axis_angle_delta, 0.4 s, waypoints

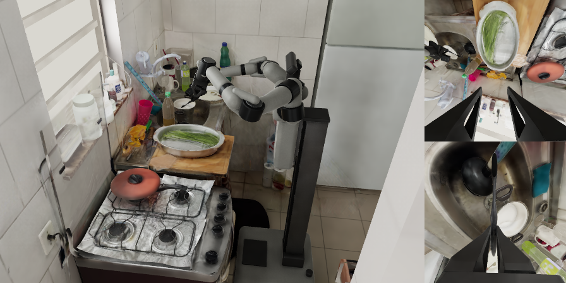R 532 -436 116, 39 -7 -92, 82 -42 38, 11. L 419 22 407, 31 -24 -92, 0 97 -25, 47. Camera 124 1577 1203, 12 -82 -56, -99 -14 0

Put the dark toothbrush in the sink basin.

right position: 5.3 -7.9 -2.0; rotation: -0.49 -0.82 -0.29 15.5; gripper: 0.0
left position: 0.0 0.0 0.0; gripper: 4.8
